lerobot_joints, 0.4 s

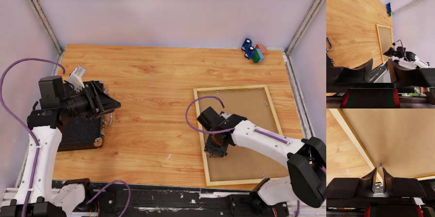R joints 41 81 46 -46 10 60, 182 -150 41, 25 -2 -97, -34 -94 -6, 19. L joints 7 58 55 -38 49 -27, 256 197 253, 59 -68 -43, -14 -61 78, 51. Camera -171 12 950, 51 3 -86, 2 -100 -2
{"right_j1.pos": 41.0, "right_j2.pos": 80.7, "right_j3.pos": 46.1, "right_j4.pos": -45.6, "right_j5.pos": 10.0, "right_j6.pos": 59.9, "right_grip.pos": 21, "left_j1.pos": 7.0, "left_j2.pos": 58.0, "left_j3.pos": 55.3, "left_j4.pos": -38.0, "left_j5.pos": 48.6, "left_j6.pos": -27.3, "left_grip.pos": 55}

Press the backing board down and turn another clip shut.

{"right_j1.pos": 41.1, "right_j2.pos": 84.1, "right_j3.pos": 46.6, "right_j4.pos": -45.8, "right_j5.pos": 9.9, "right_j6.pos": 58.0, "right_grip.pos": 22, "left_j1.pos": 7.0, "left_j2.pos": 58.0, "left_j3.pos": 55.3, "left_j4.pos": -38.0, "left_j5.pos": 48.6, "left_j6.pos": -27.3, "left_grip.pos": 55}
